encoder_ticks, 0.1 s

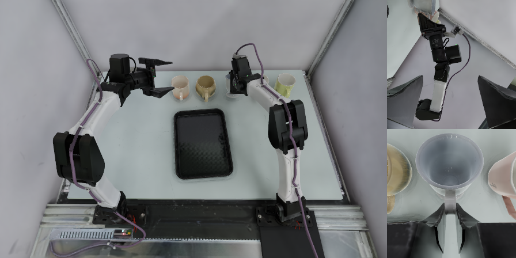R joints 18 127 104 -24 12 13, 549 -160 105, 70 1 -71, 1 -100 0, 13. L joints -7 95 81 -15 38 -98, 439 118 309, 60 -71 -37, 57 5 82, 86. Camera -178 4 947, 52 3 -86, 2 -100 -2
2249,3491,3228,1775,2180,2191,13,1964,3131,2965,1878,2485,928,86

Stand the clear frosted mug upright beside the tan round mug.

2248,3514,3181,1823,2177,2193,0,1964,3131,2965,1878,2485,928,86
